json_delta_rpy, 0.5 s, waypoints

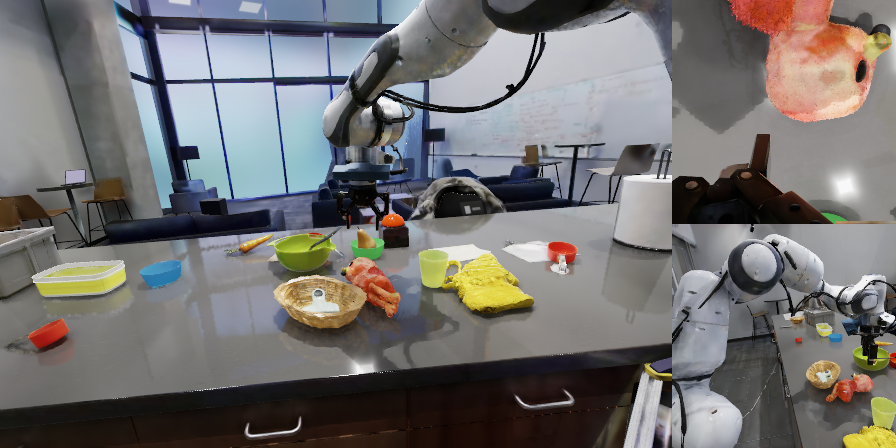R 643 -138 162, 3 3 -100, 83 56 4, 73. Camera 107 413 387, 74 -62 -26, -66 -75 -7

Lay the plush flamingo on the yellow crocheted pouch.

{"arm": {"position": {"x": -40.2, "y": 40.6, "z": -27.0}, "rotation": {"roll": -2.1, "pitch": 1.8, "yaw": 23.9}}}
